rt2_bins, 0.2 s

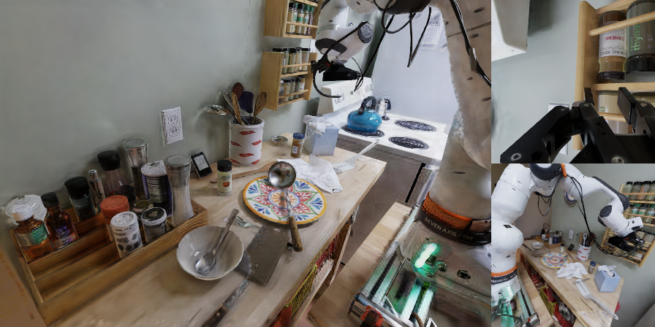R 645 -425 351, 74 -51 -44, 54 84 -5, 32. Camera 28 646 459, 62 -63 -46, -69 -72 5

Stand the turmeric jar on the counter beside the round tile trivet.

0 131 128 114 121 112 129 160
